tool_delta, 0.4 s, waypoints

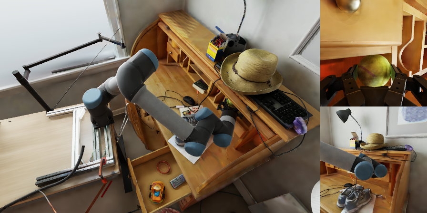R 409 687 583, 46 12 88, -89 1 46, 59. Camera 1139, 0 78 63, 100 0 0

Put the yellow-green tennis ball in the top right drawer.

R519566369519539509460
